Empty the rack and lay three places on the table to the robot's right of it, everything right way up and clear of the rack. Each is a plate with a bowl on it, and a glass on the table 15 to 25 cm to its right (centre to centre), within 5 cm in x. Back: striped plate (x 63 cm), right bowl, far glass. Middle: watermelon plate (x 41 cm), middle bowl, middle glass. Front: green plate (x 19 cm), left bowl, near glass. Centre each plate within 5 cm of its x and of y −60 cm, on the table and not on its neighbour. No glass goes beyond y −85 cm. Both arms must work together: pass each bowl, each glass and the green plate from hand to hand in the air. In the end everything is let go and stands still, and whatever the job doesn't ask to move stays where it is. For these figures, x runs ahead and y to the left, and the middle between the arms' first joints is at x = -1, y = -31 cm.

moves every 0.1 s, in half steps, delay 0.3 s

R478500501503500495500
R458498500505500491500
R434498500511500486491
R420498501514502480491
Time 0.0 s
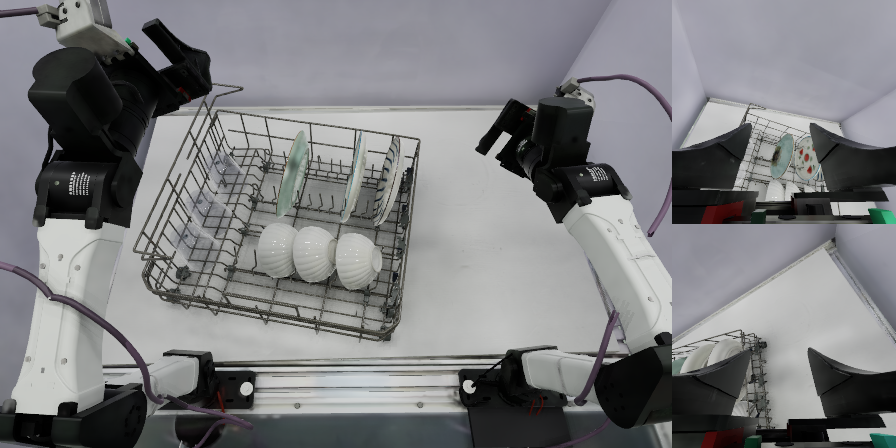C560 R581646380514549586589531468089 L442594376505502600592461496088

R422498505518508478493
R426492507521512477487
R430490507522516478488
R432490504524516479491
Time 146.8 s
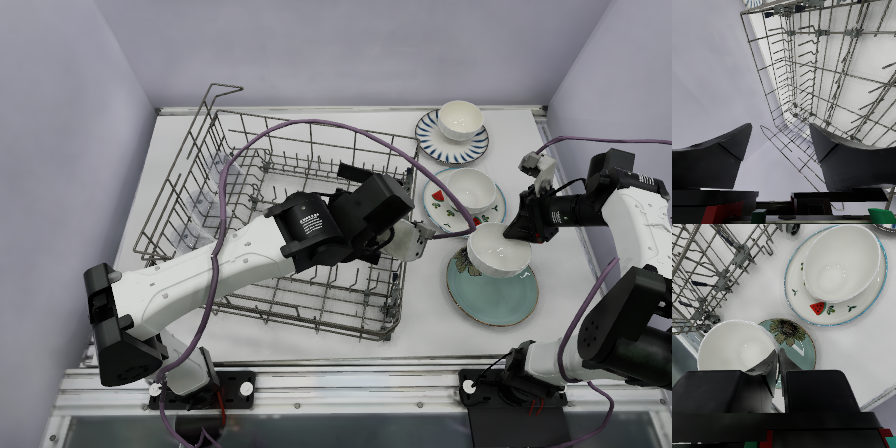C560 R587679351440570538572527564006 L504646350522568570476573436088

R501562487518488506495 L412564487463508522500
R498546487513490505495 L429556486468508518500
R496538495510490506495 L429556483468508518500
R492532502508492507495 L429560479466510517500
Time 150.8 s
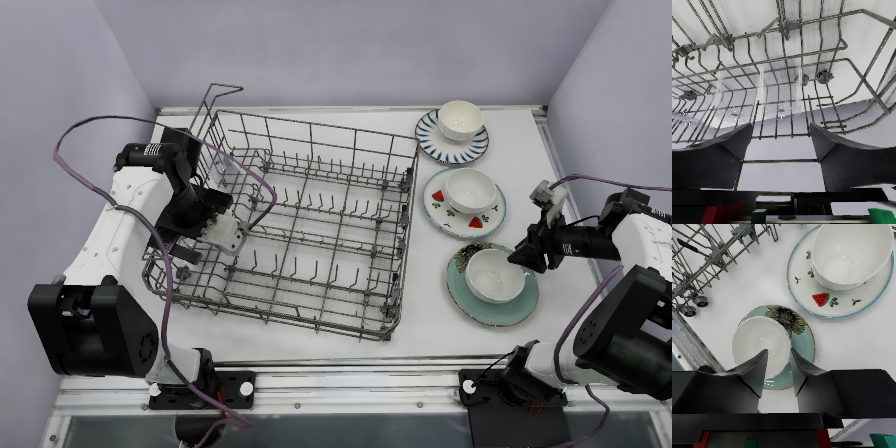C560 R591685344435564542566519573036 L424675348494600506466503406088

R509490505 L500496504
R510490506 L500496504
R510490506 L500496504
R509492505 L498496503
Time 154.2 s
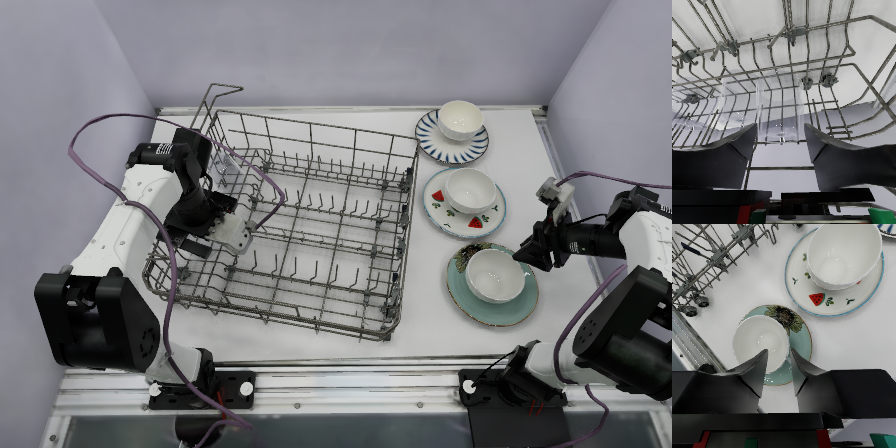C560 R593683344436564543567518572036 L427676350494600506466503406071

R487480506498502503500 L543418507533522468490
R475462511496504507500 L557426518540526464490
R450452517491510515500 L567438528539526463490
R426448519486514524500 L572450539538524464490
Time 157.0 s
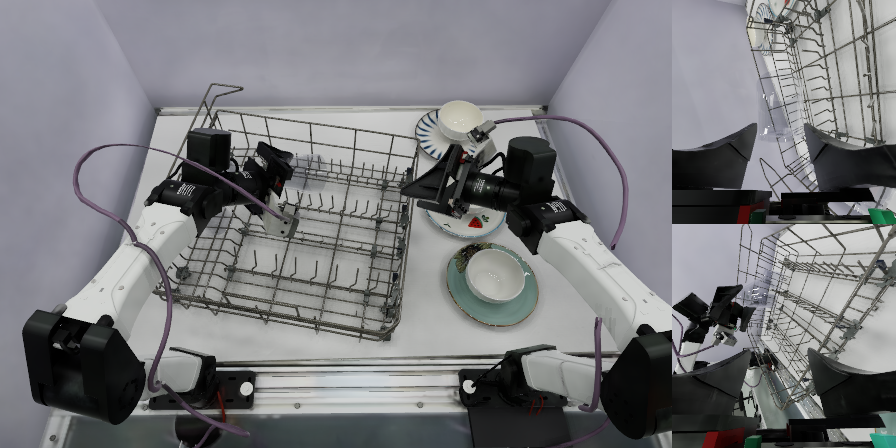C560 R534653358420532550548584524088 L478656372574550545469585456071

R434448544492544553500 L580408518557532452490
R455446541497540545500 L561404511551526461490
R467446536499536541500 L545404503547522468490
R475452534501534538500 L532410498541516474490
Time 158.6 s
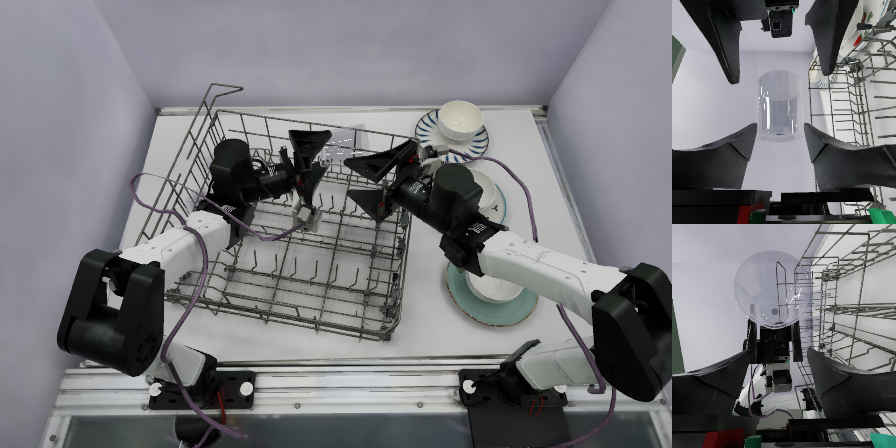C560 R506647364428509568508600495088 L498647378594504534498600494071

R508474510509512512500 L500488500
R507474509508512510500 L499492502
R508480507508510510500 L499494502
R506486506506508506500 L499494502
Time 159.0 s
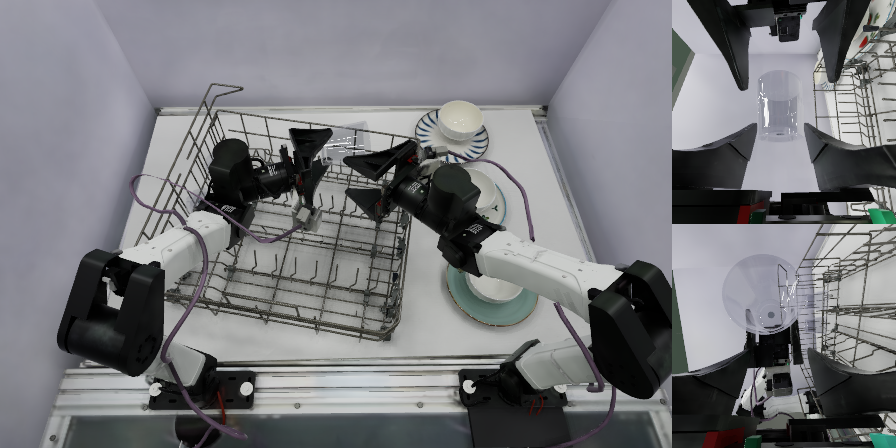C560 R505647365429508570505600495088 L498645377594502533499600497071

R505490503504506505500 L499494502
R503492502 L499494502
L499494502
L499494502
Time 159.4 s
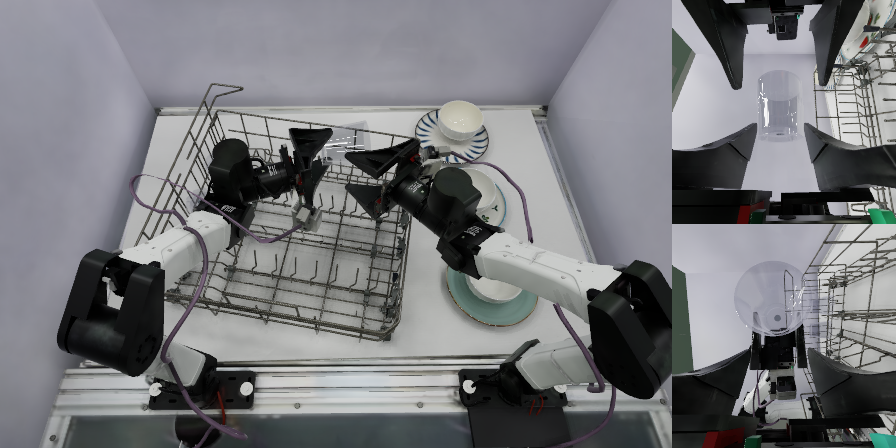C560 R506644366432503573502600497088 L498645377594502533499600497071

L499494502
R499502497 L499494502
R499502497 L499496502
hold
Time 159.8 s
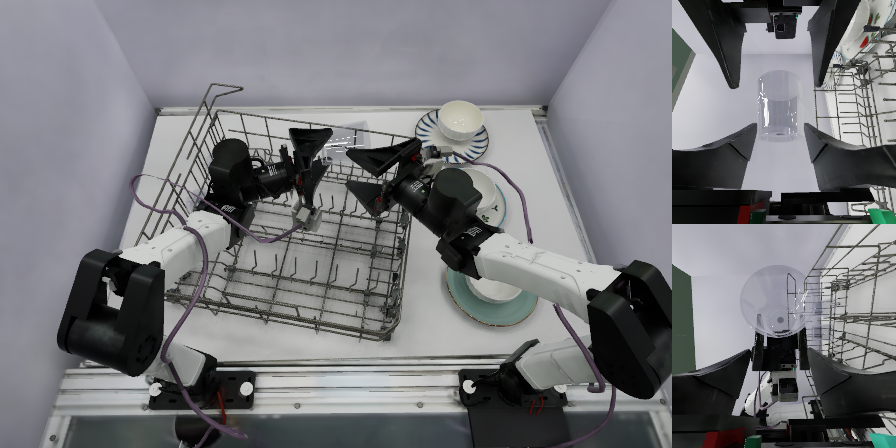C560 R506643366433502574500600498088 L498645377594502533499600497071

hold
hold
R500500512500496500500
R500500523
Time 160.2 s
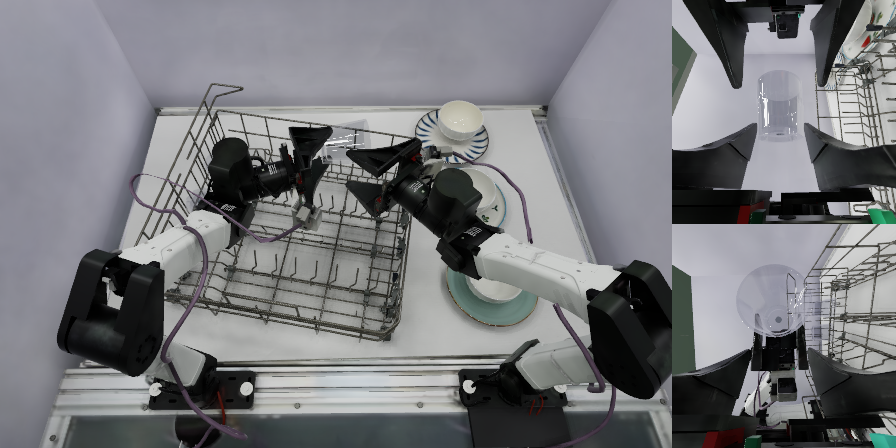C560 R506644366433502574500600498088 L498644377594501533499600497071

R502500543498494499500
R502496559501492498500
R499484567502492501500
R499478564503490502500
R495482555503488499500
R497484552503488499500
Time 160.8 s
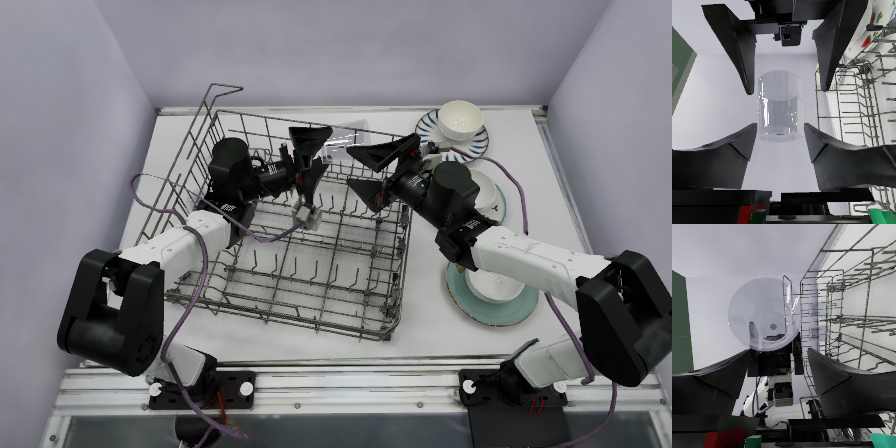C560 R507646371431504573502600496088 L498644377594501533499600497071

R497488536501492498500
R497492521501494498500
R497496510
R498496511
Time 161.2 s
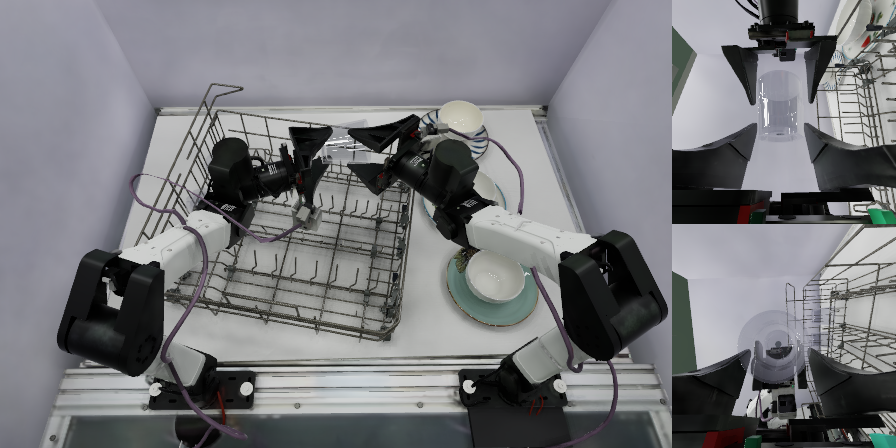C560 R507644379429502570501600497088 L498644377594501533499600497071

R497494512501498498467
R499494513501498498467
R498496511501500498475
R500498507501500498475
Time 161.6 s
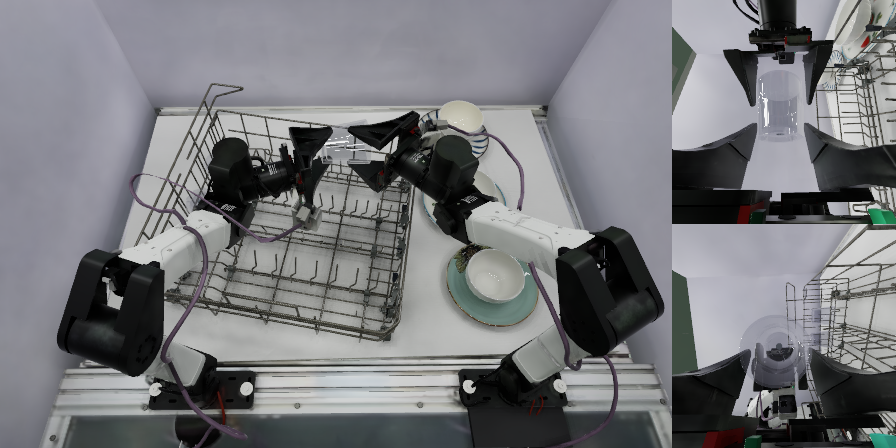C560 R507644380428503569501600497085 L498644377594502533499600497071

R501498505501500498475
R502498504 L502500497502502501519
R502498504 L502500497502502501519
L503502495502502501517
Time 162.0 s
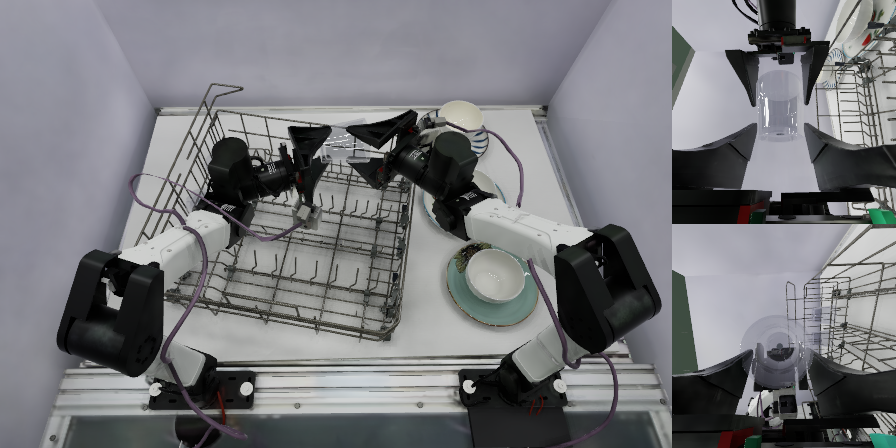C560 R506644381427503568501600497081 L498644378594502534500600497071

R502494501 L501504498
R500488500 L502506501
R500490500 L502506501
R501490498 L500506500
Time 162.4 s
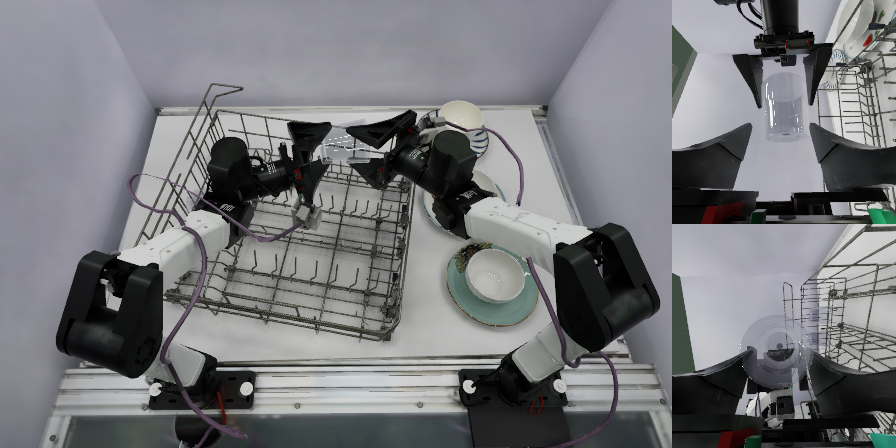C560 R506645381427505568503600496081 L498643377594501534500600498088

R523488500503502499490 L480506498
R545486499501504494490 L458506496
R573486490500506484490 L438504495496498500500
R591486477498506473490 L426504495494494499500
R590490466496504467490 L429512495491494499500
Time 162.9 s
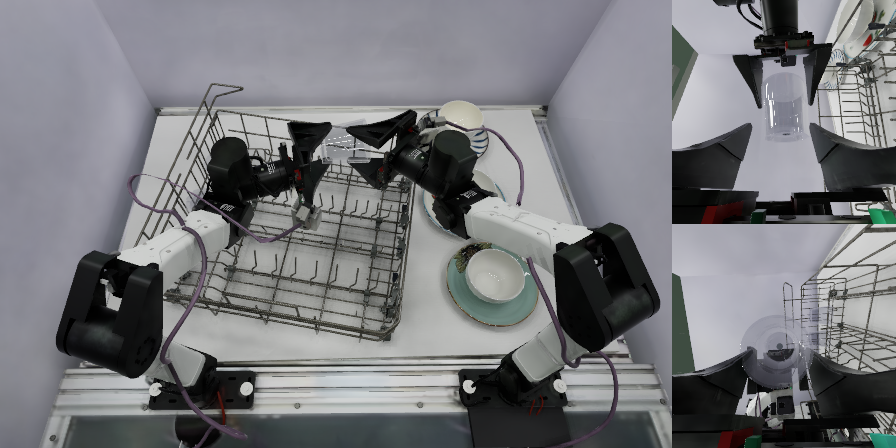C560 R507645382427505568503600496081 L498643377594501533499600498088

R586506454492502463490 L451520501480488495500
R582524449487500460490 L467524513472482493500
R576536450485500459490 L479524520465476488500
R579538449483500457490 L479522527463470487500
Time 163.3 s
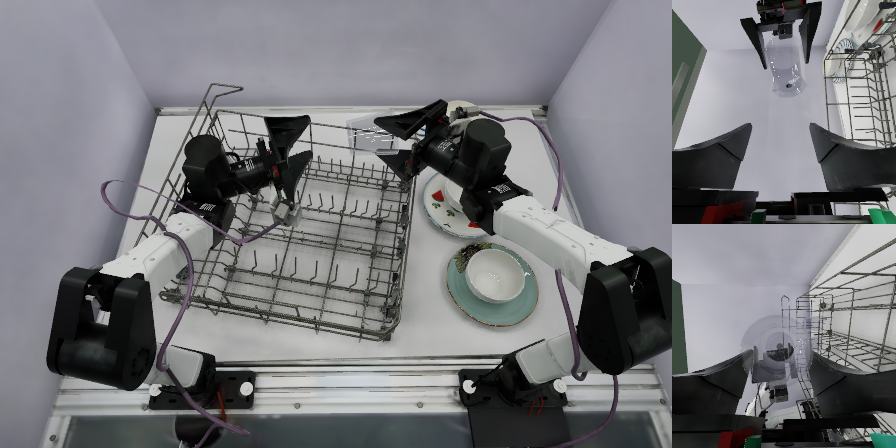C560 R521640382433510573513599498081 L488638377593498536501600503088

R579536449485500459490 L480520530463466485500
R579534449486500461490 L482518531464466483500
R579538449486500461490 L480516530465464481500
R579542449488498462490 L477514531465464481500
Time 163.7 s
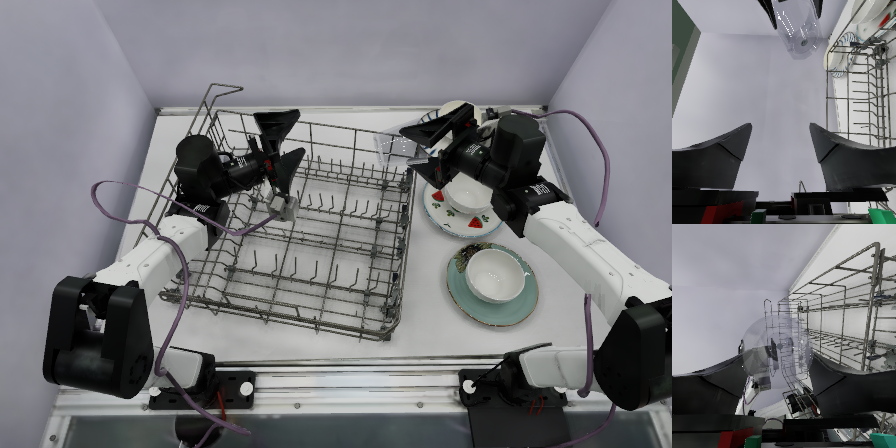C560 R535642378439526575531595492081 L485637379590497543505600495088

R580542448488498462490 L478512529466462479500
R554534456490496471490 L478514524473470484500
R553530455490496473490 L478512522475470483500
R555530454491496472490 L476510521475470483500
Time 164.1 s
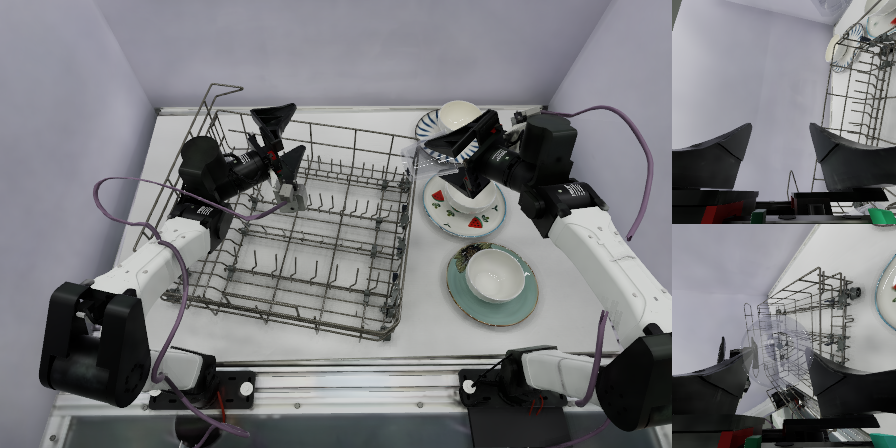C560 R549646374448540576547587486081 L484636381584496555514598485088

R573534453491498469490 L476510521475466480500
R562526458492500474490 L479508515480472483500
R559528456495498474490 L475510515481470482500
R558532453493496473490 L472514516479470480500
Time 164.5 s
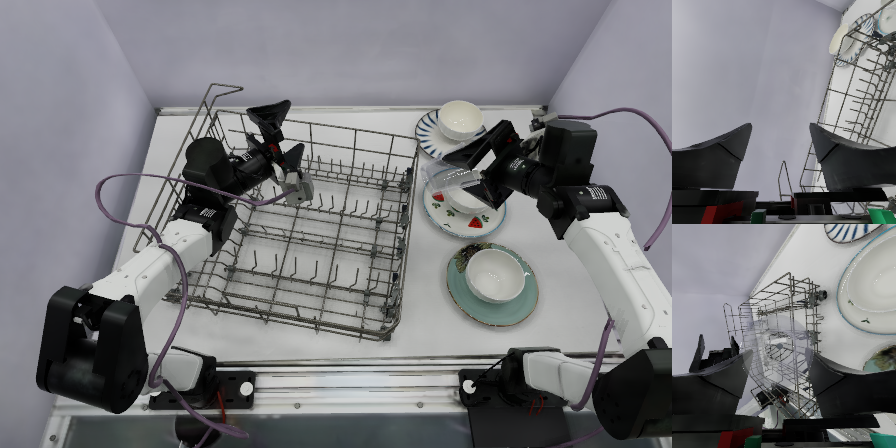C560 R559651370456550575559579483081 L482636383577496564522595479088

R569538450492498470490 L471514513477466479500
R559536456492500474490 L475516511481472482500
R555542454491498476490 L472520509481470482500
R558548450490498473490 L467524508479468480500
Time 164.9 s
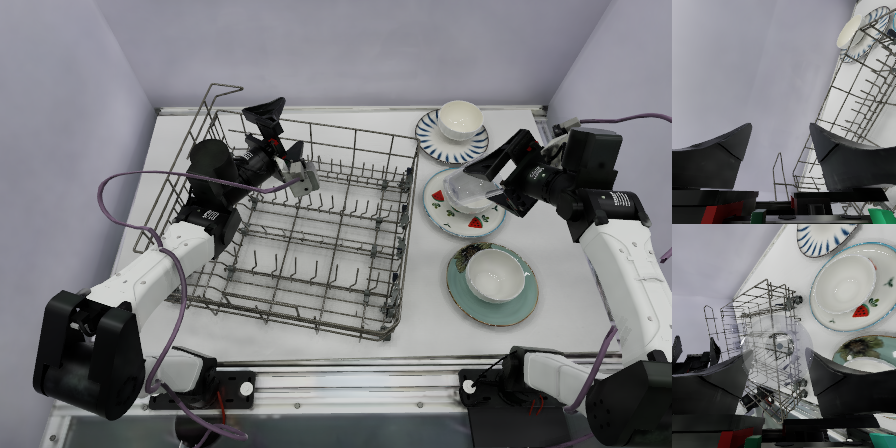C560 R570654366464556575568570480081 L481635385569495572531592477088

R568558445489500472490 L466528506478466478500
R554556448488500477490 L470530503481472482500
R551564446486498477490 L467536504479470480500
R552564447487498476490 L466542503479470480500
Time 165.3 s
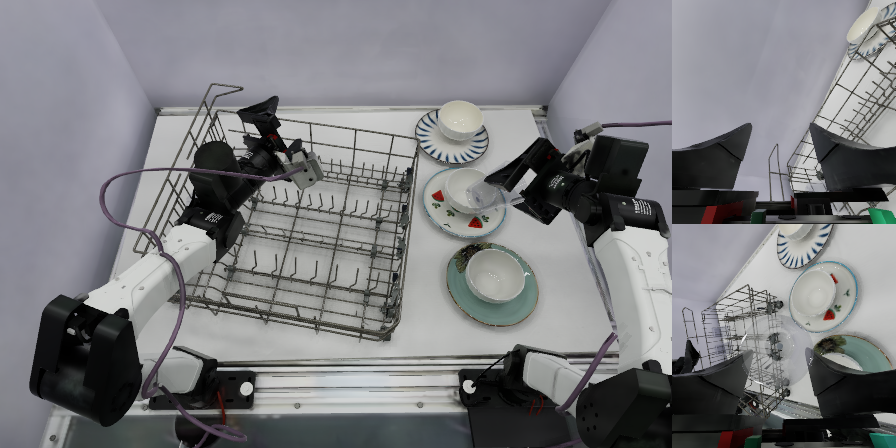C560 R581656362474559576577561479081 L479634385560494580541588476088

R563570445486500473490 L466546503476468478500
R550562451487500478490 L469544500478472482500
R549562453487500478490 L467542501479470480500
R551562454488498477490 L466544498479468480500
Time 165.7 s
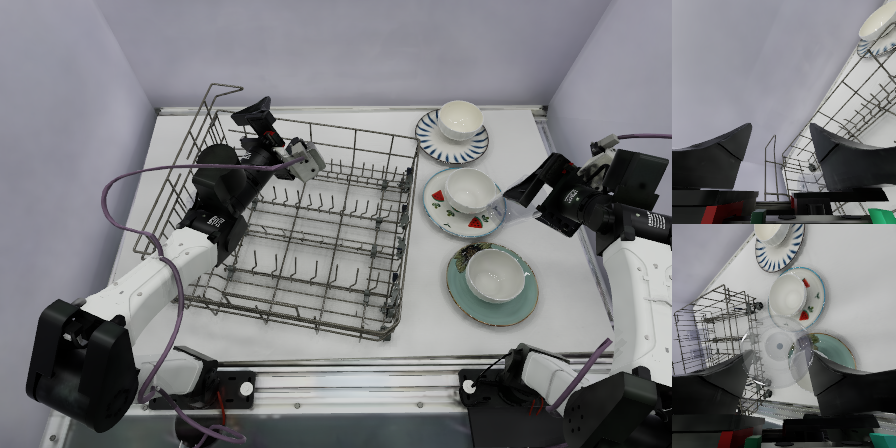C560 R592661357484563576583550476081 L476634385551493586550583477088

R561570448489500475490 L466544498480466479500
R550558455491500480490 L469544498482472483500
R550556460493498477490 L466544498481470482500
R552552464497498475490 L464544497481468482500
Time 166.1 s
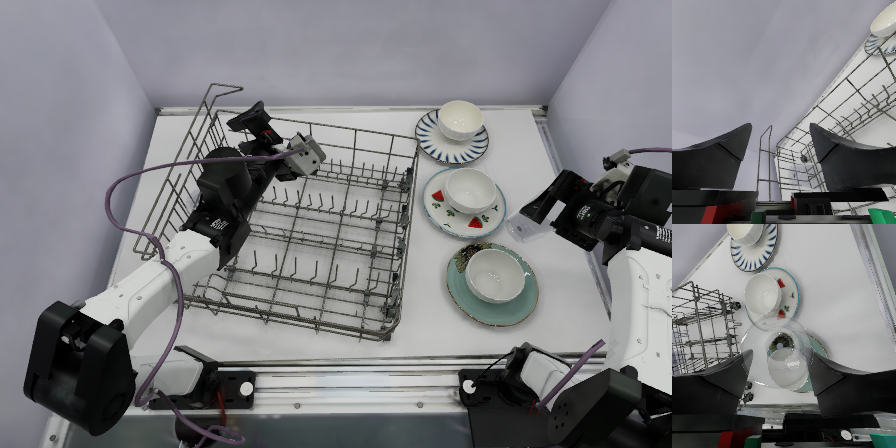C560 R602667352494566575588539473081 L474635385541495591559578478088

R563560461496500472490 L465544496480466479500
R550552467497500477490 L470538496483472481500
R551550470498498476490 L467534497483470481500
R553552469499498474490 L465532496485468479500
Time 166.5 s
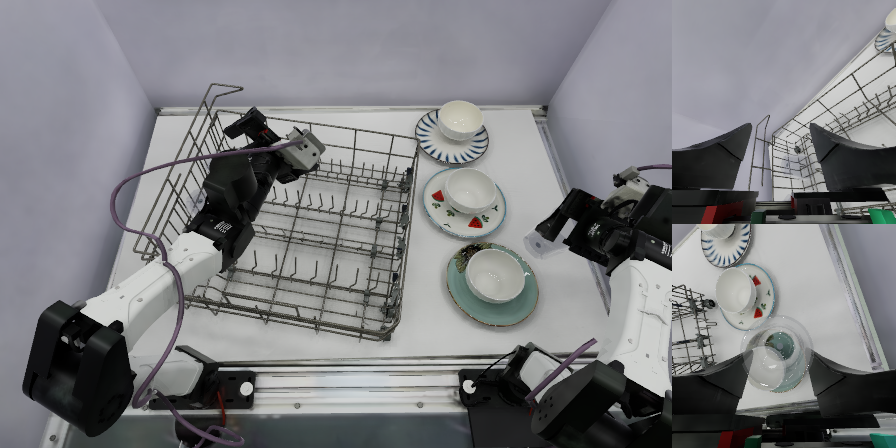C560 R611673347503568573591528470081 L471637385530497595567572481088

R561558464499498471490 L468532495486466477500
R548548470498498476490 L473524495488472481500
R540554475500496477490 L470522496487468478500
R537564478500494477490 L468522495487462476500
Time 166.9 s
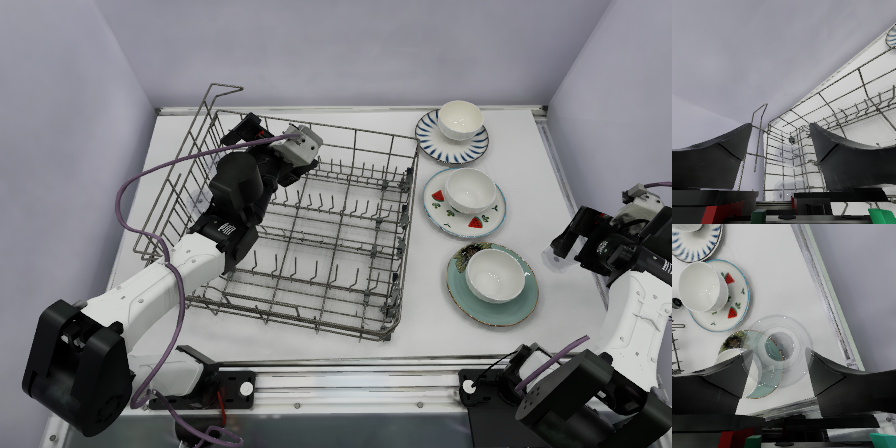C560 R621679341514568572593516467081 L469640384519501598574566485088

R530566476500496481490 L472518497488464477500
R516566484500496488490 L468522495488458474500
R504560498501494494490 L464532495485454470500
R493566503503494499490 L463542492482448468500
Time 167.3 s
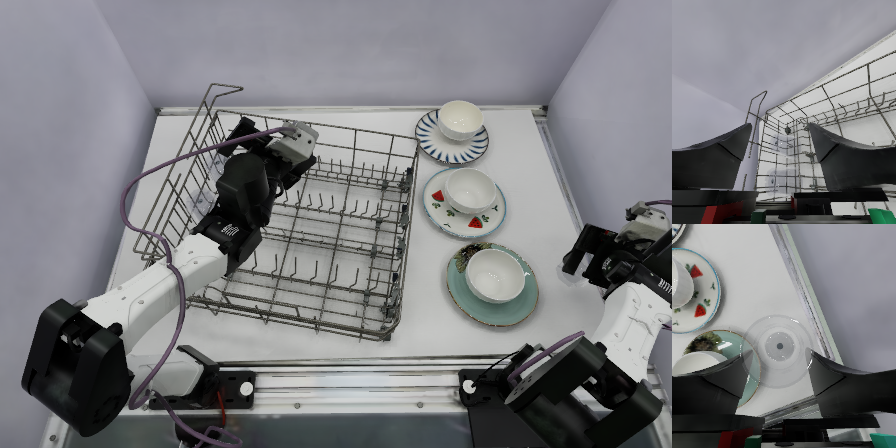C560 R629687337523567571594504465081 L466642383507505600580559491088

R490570501 L462546489483446466500
R487550502 L459550487483444466500
R489530503 L456554483485442467500
R489516503 L455558482486440468500
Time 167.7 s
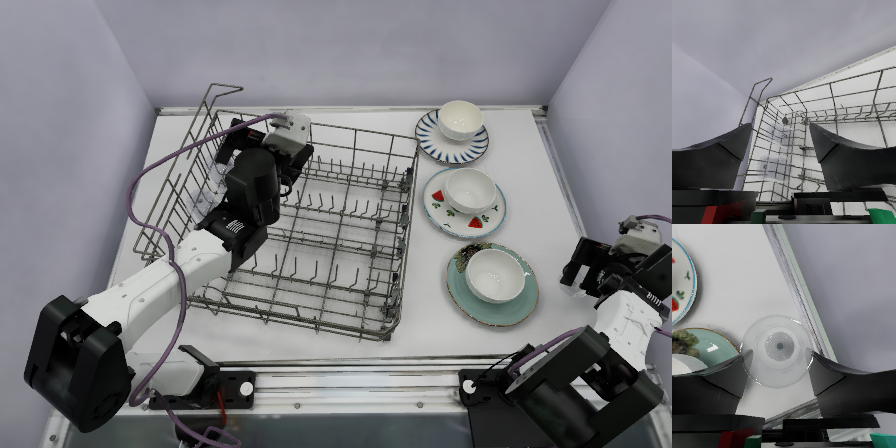C560 R632695335526566571594500465081 L463643382491509599588548504088

R484520500500496504490 L454560480488438469500
R480522495499496506514 L452564478489438472500
R478524494498496508509 L450566475490438473500
R481522493498496508508 L446568473494438475500
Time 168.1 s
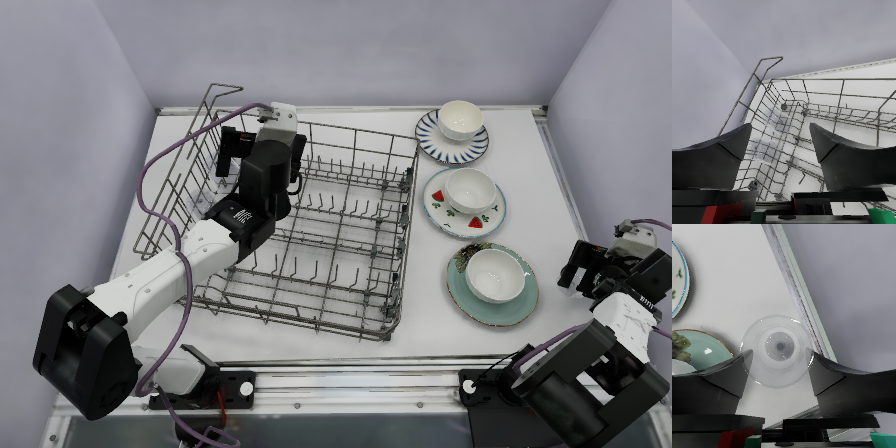C560 R633697336528564572594498465081 L459647380471518594592534522088

R484516495499498506500 L443570471495436476500
R488512497 L439570470499434478500
R490510497 L435570468500434481500
R490500485 L430570465503432483500
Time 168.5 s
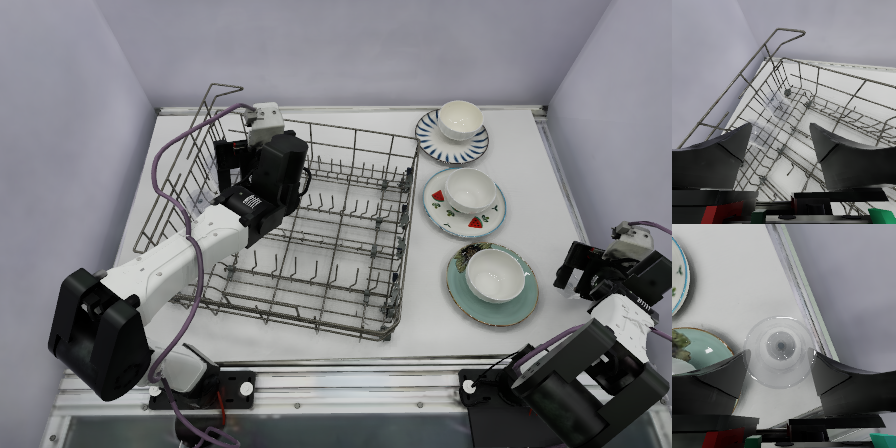C560 R632698336526564572594500466088 L455654378453527584588521542088

R489492472 L427568463504432486500
R484482460 L426564460504432489500
R479474453 L427560459505434491500
R478464459495498504500 L432550457505440496500
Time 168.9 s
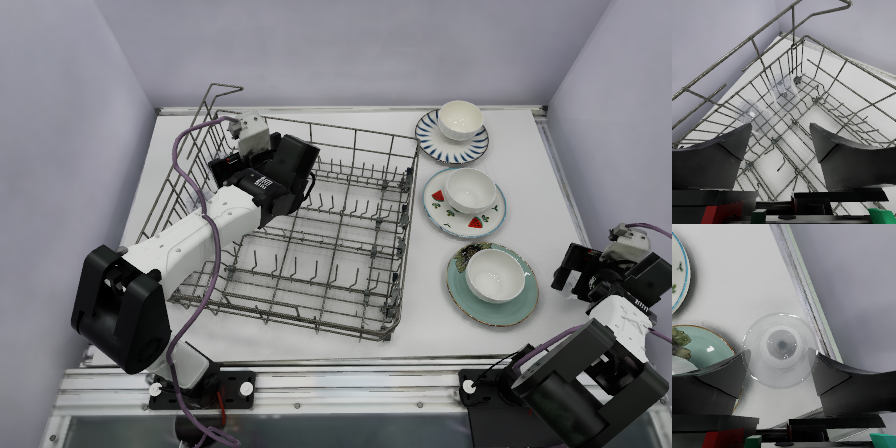C560 R631699335525564572594500467088 L451663376438536569577509564088

R477458468494496506500 L442538461504448500500
R483450478494496506500 L452526464502458504500
R489446484 L457520470500468507500
R492456486 L463516473498474508500
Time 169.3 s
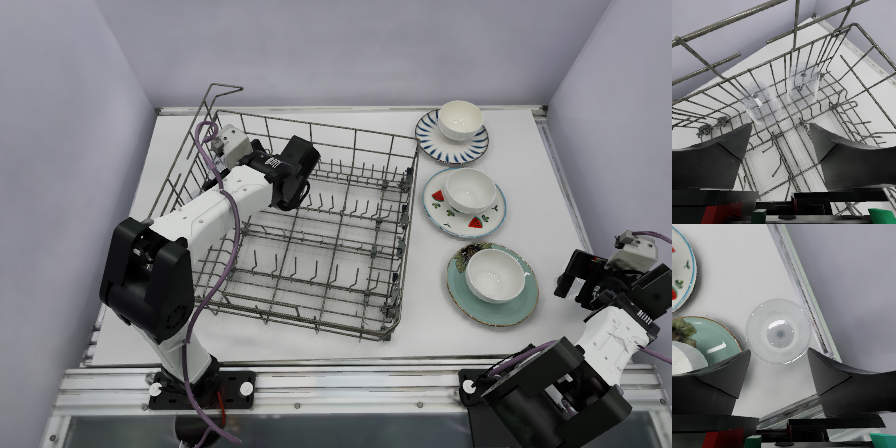C560 R629695330527563573594500465088 L444672373425543551556500583088

R492464486 L465514477497480510500
R493468489 L472512481495484509500
R494468490 L474512482492486509500
R495464492 L474512485492486509500
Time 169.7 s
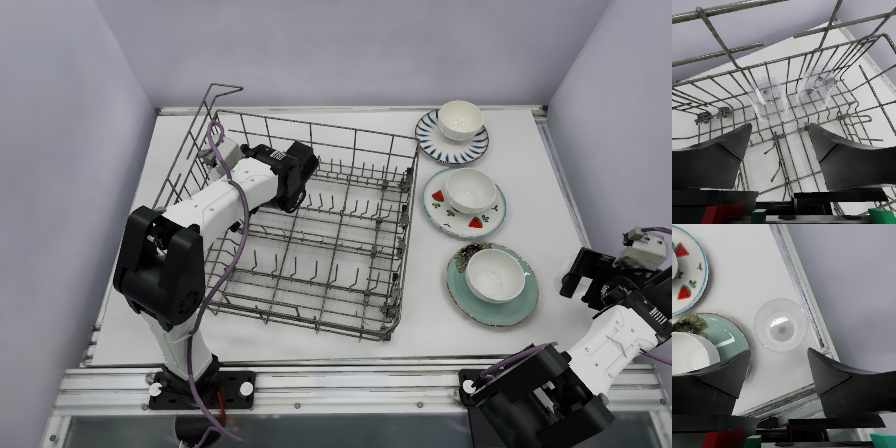C560 R628689328525564572594501467088 L442675370420544541544495590088

R498464492 L474514485492488509500
R498464492 L474516485491488511500
R500470493 L475512483491490511500
R499476495 L476512486488492512500
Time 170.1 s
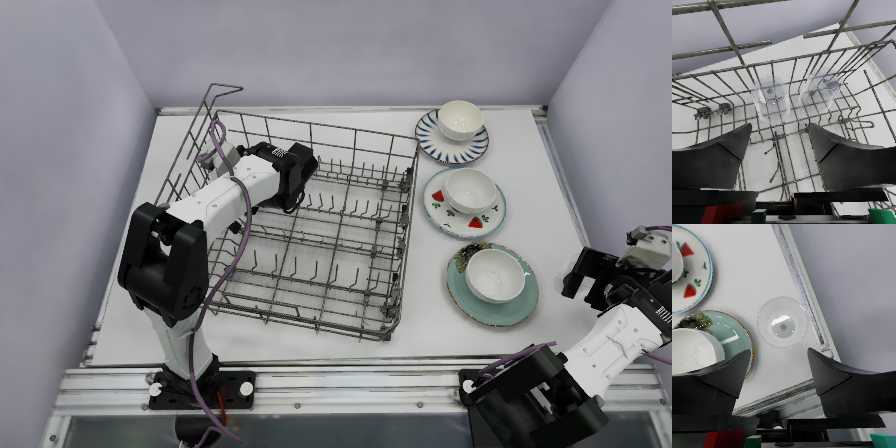C560 R628686327524565572594502467088 L441675369419545538539492592088

R499480497 L476508486488494512500
R499480497 L477506488490496513500
R501480498 L477506488490496513500
R503478499 L478506489490496513500
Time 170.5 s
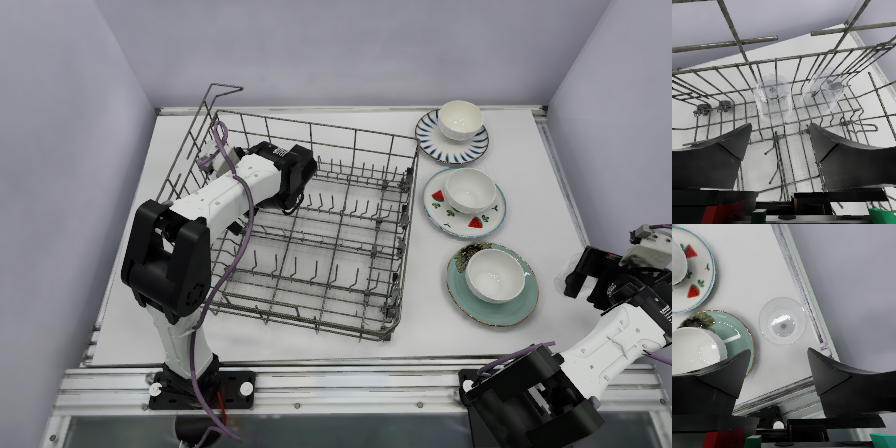C560 R627685326524566572594502467088 L440676369418545535536492593088

R503482499 L481504489490498513500
R501490498 L485500494491498511500
L490494497498500508500
L493492500500500507500
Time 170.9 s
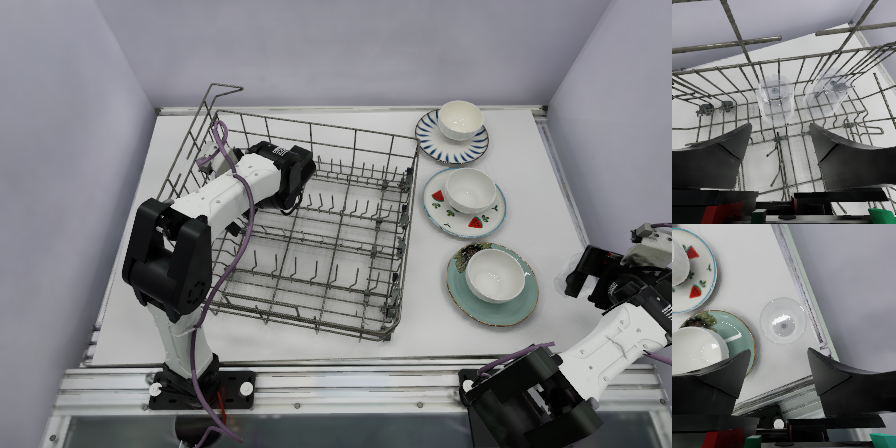C560 R627683326524565572594502467088 L439677368417545533534494594088

L496492502
L498494503
L501496503
hold
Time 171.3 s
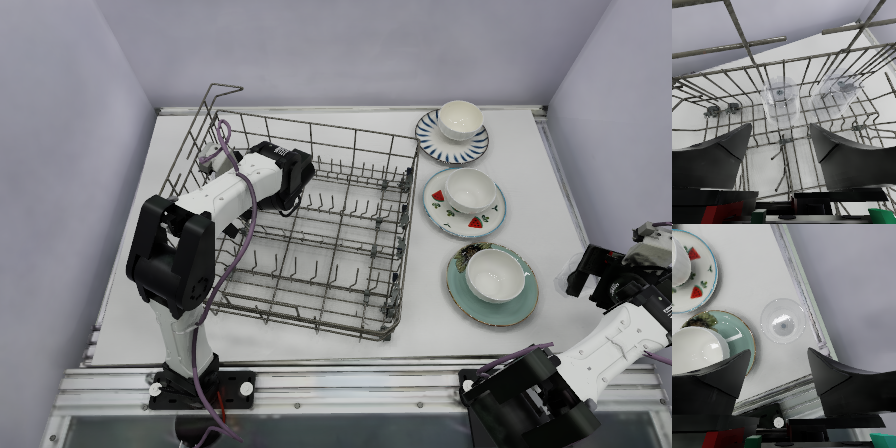C560 R627682326524565572594502467088 L438678367415544531534499594088

hold
hold
hold
L488510504
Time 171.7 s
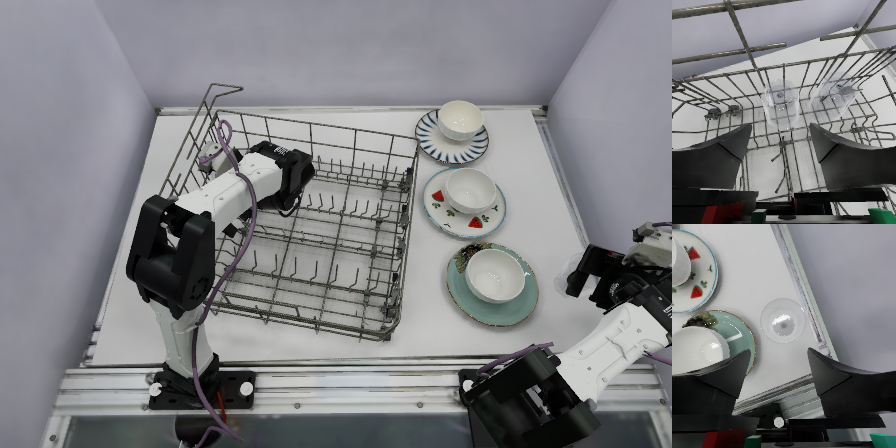C560 R627682326524565572594502467088 L437677367415542531534498594088

L476516509
L461526514
L451534515
L450532517
L453522521505506496500
L459514522508506495500
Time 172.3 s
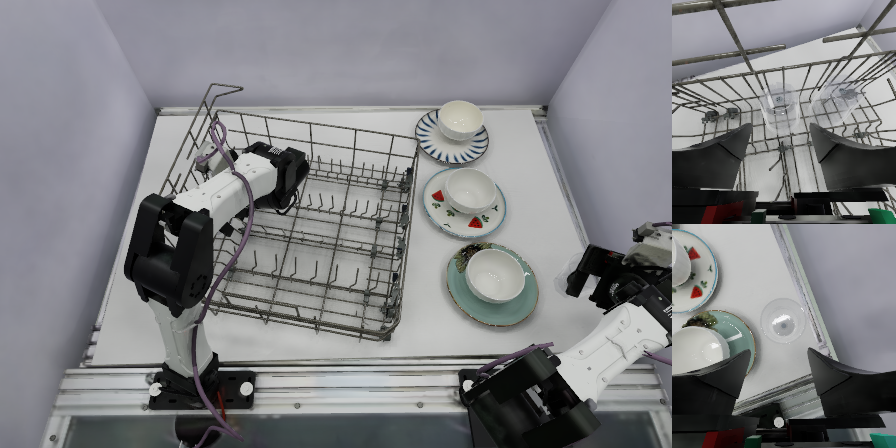C560 R627682326524565572594502467088 L434680368414542529532500595088

L462512524509506496500
L479506520508506498500
L491502515507506497500
L499496509507506497460
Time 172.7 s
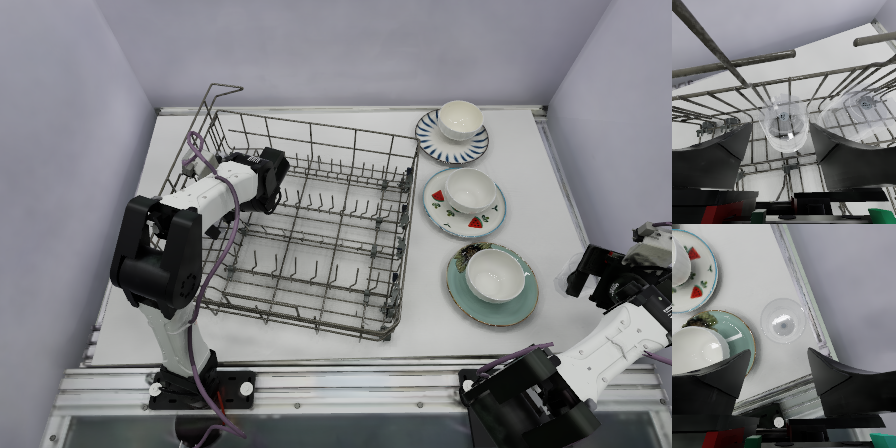C560 R627682326524565572594502467088 L425685370414543528532502595088

L501494503507504497460
L503494499505504499471
L502494497504504498475
L501494498504502498475
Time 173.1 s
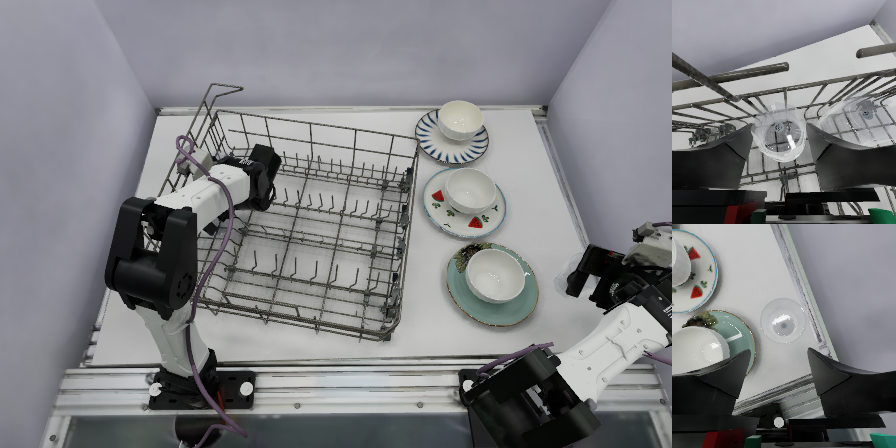C560 R627682326524565572594502467088 L423687372414543529533501594075

L500494500504502498475
L503478499
L508462498
L514436497
